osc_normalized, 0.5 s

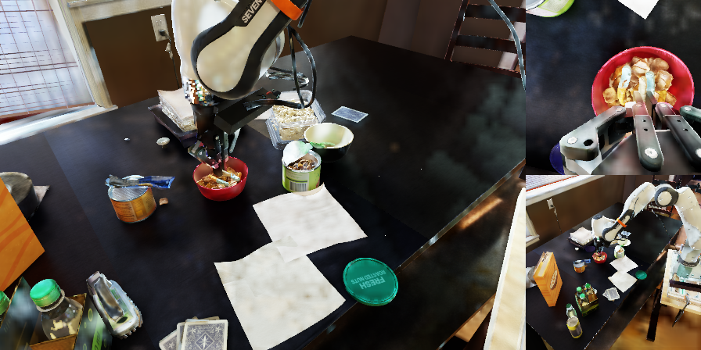R 653 69 59, 0 0 -100, 2 100 0, 8. Camera 219 491 493, 48 -63 -61, -82 -58 -4

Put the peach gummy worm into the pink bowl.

[-0.002, -0.002, 0.000, 0.000, 0.000, 0.000, 1.00]
